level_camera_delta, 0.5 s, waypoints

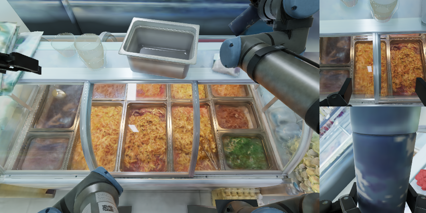R 377 379 641, 17 56 81, 70 51 -50, 64. L -362 343 304, -1 89 46, 100 1 -1, 87. Camera 665, 0 87 49, 100 0 0

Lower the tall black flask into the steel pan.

R290534512474534551460
